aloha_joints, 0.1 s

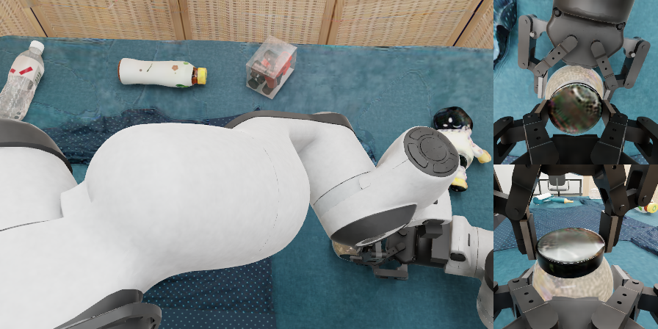R joints 55 -84 -121 -146 -30 126 -150, 339 -262 51, 14 94 -31, 99 -15 0, 80. L joints -48 26 -9 -114 6 139 -18, 334 -260 94, 0 1 -100, -100 -4 0, 61. Camera 87 -69 867, 43 4 -90, 9 -100 0
[-0.844, 0.451, -0.150, -1.985, 0.100, 2.419, -0.315, 0.72, 0.961, -1.470, -2.118, -2.547, -0.528, 2.199, -2.611, 0.94]

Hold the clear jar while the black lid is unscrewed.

[-0.864, 0.433, -0.125, -1.989, 0.070, 2.416, -0.456, 0.25, 0.961, -1.470, -2.118, -2.547, -0.528, 2.199, -2.611, 0.47]
